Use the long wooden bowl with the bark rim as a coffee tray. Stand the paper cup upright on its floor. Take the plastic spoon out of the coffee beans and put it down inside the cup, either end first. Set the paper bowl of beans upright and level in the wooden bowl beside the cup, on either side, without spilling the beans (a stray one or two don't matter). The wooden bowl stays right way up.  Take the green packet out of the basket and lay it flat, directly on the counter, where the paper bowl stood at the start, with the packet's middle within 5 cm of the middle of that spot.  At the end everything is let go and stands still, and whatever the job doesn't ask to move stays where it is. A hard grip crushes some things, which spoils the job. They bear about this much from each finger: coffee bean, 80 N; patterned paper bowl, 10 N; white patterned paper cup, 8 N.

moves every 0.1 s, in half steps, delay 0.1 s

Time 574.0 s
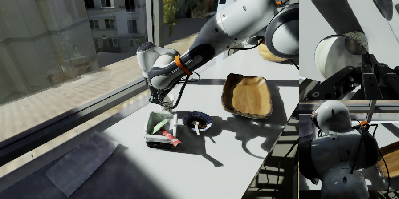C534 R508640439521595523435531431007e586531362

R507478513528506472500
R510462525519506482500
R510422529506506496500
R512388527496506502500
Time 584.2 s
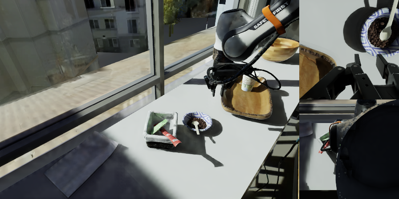C534 R568616416502600504400502509032e631489336

R393554394510520501500
R398566408508518501500
R419584438506514500500
R435598465504510500500
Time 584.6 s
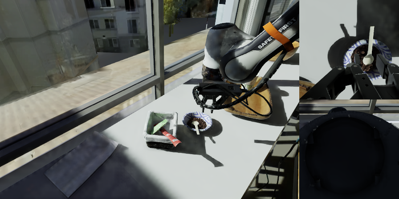C534 R553623397501600507401500517032e627489334

R453588492504506500500
R464574507
R473546514
R476524520
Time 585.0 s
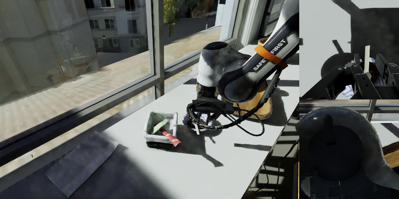C534 R549635391502600507402500519032e621492339

R476508522
R476502522
R478500522
R478502522
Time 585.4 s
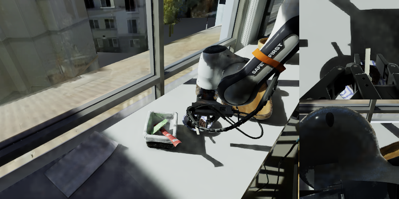C534 R548637391501600507402500519032e619493340

R482504520
R487506513
R495506506
R500504502
